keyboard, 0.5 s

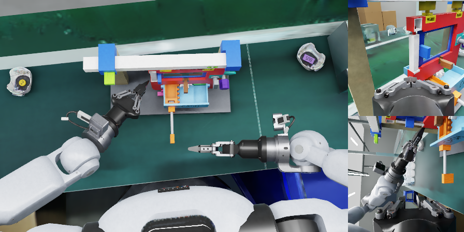R 51 1068 93, -98 19 2, 20 98 8, 24. L -76 1127 288, 55 36 75, 81 -3 -59, 0. Camera 1273, 0 99 17, 100 0 0

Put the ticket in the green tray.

R> d55 f12 w44 i4 q9 l12 L> a32 r15 s33 k3 e3 j5 z31
